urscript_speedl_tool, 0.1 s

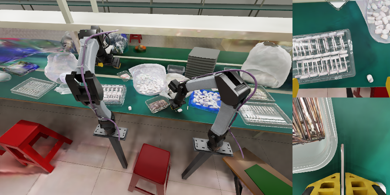R 205 668 565, -8 98 17, 93 1 36, 2. L -231 379 667, 7 86 50, 99 1 -16, 93. Camera 692, 0 70 71, 100 0 0

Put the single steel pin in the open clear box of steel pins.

speedl(in_tool([0.004, 0.002, -0.018, -0.01, -0.01, -0.02]), a=5) # right
rq_move(255) # right
speedl(in_tool([0.000, 0.000, 0.000, 0.00, 0.00, 0.00]), a=5) # left
rq_move(0) # left
